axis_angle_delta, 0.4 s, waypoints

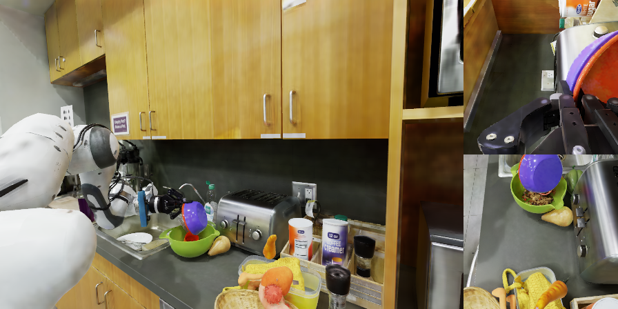R 647 172 211, 31 -95 5, 1 -5 -100, 7. Camera -91 -391 489, 89 44 -9, 44 -90 -3

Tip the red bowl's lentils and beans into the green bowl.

position: -0.2 -0.1 0.3; rotation: 0.70 0.32 -0.64 0.3; gripper: 0.0
